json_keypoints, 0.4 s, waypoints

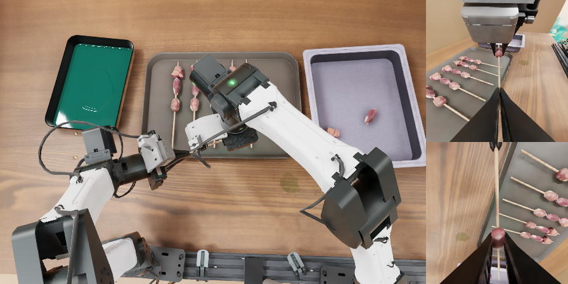R 289 69 115, 1 4 -100, 89 45 3, 18. L 236 172 101, 43 -84 -34, -89 -46 1, 3. Camera 32 53 880, 29 7 -95, 11 -99 -4
{"right": {"points": [288.1, 64.2, 235.0, 272.3, 60.4, 114.6, 306.3, 77.5, 115.6]}, "left": {"points": [184.6, 272.5, 141.9, 226.1, 167.0, 101.2, 246.2, 177.4, 101.0]}}

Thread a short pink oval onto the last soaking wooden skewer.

{"right": {"points": [285.6, 66.9, 231.9, 270.6, 66.4, 111.8, 297.9, 80.3, 112.3]}, "left": {"points": [184.2, 272.1, 142.5, 226.7, 166.5, 103.3, 244.5, 175.6, 103.1]}}
